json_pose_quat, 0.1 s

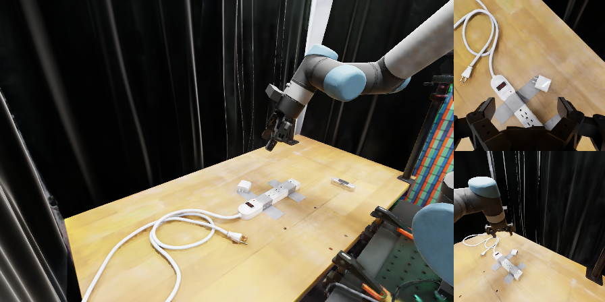R 546 6 221, 29 33 -90, 77 -64 1, 85. Camera 109 530 515, 69 -57 -44, -63 -78 1
{"arm": {"position": [0.546, 0.006, 0.221], "rotation": [0.093, -0.883, -0.412, -0.205], "gripper": 0.085}}

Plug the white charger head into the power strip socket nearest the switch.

{"arm": {"position": [0.560, 0.006, 0.201], "rotation": [0.119, -0.848, -0.470, -0.214]}}
